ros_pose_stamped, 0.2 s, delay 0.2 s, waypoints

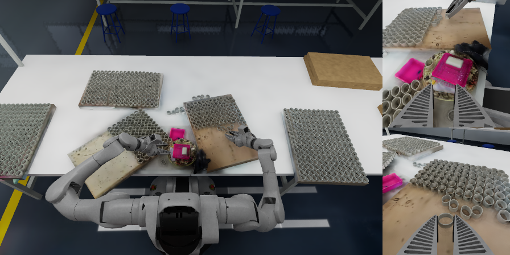R 584 -308 90, 65 44 -62, 57 -82 1, 32. L 448 95 132, 30 -58 -76, -93 -35 -10, 45. Camera -168 -18 1261, 57 -3 -82, -1 -100 2
right_pose: {position: {x: 0.5842, y: -0.3077, z: 0.0900}, orientation: {x: -0.858, y: -0.270, z: -0.418, w: 0.128}}
right_gripper: {position: 0.0320}
left_pose: {position: {x: 0.4483, y: 0.0949, z: 0.1324}, orientation: {x: 0.762, y: -0.546, z: 0.310, w: 0.156}}
left_gripper: {position: 0.0455}

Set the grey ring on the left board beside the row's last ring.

right_pose: {position: {x: 0.5634, y: -0.2789, z: 0.1210}, orientation: {x: -0.836, y: -0.332, z: -0.408, w: 0.159}}
right_gripper: {position: 0.0279}
left_pose: {position: {x: 0.4618, y: 0.0776, z: 0.1372}, orientation: {x: 0.747, y: -0.570, z: 0.300, w: 0.164}}
left_gripper: {position: 0.0452}
